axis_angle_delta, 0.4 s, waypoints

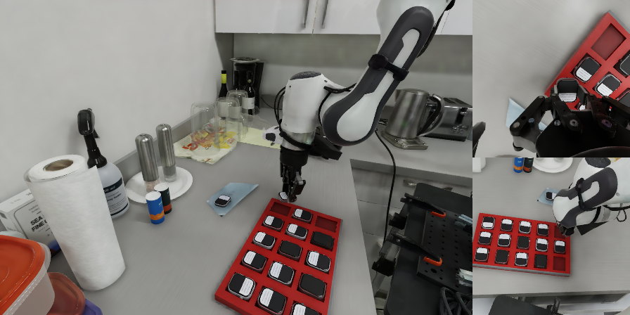R 479 125 64, -1 0 -100, -76 65 1, 40. Camera 248 645 483, 56 -67 -48, -76 -65 2

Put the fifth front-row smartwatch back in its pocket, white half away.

position: -9.0 -0.7 0.6; rotation: 0.00 -0.02 -1.00 24.0; gripper: 0.0
